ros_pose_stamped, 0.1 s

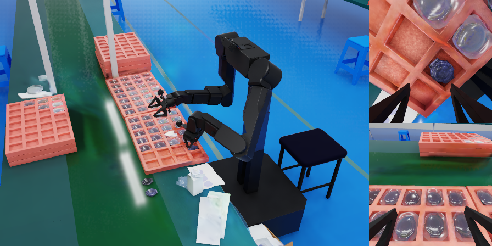R 446 -223 124, 94 3 -34, 4 -100 2, 99. L 316 79 72, 7 -11 -99, -79 -61 1, 60. Camera 862 1487 1235, -28 -78 -56, -94 34 0
right_pose: {position: {x: 0.4462, y: -0.2227, z: 0.1237}, orientation: {x: -0.818, y: -0.019, z: -0.575, w: 0.004}}
right_gripper: {position: 0.0990}
left_pose: {position: {x: 0.3161, y: 0.0790, z: 0.0716}, orientation: {x: 0.897, y: -0.438, z: 0.053, w: 0.034}}
left_gripper: {position: 0.0604}

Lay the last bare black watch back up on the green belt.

left_pose: {position: {x: 0.3080, y: 0.0636, z: 0.0712}, orientation: {x: 0.901, y: -0.427, z: 0.064, w: 0.038}}
left_gripper: {position: 0.0616}
